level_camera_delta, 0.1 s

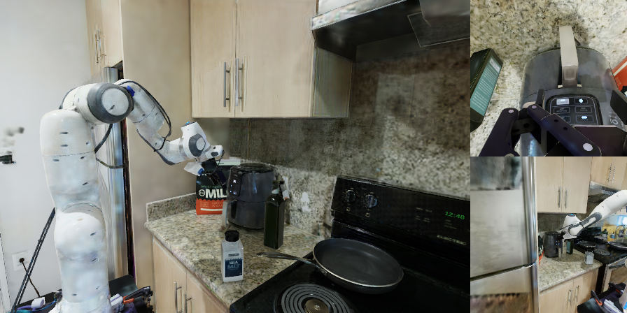R -69 320 1114, 38 89 26, -57 0 82, 81. Camera 569, 0 15 99, 100 -1 0

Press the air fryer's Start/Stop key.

R517523503498505503459
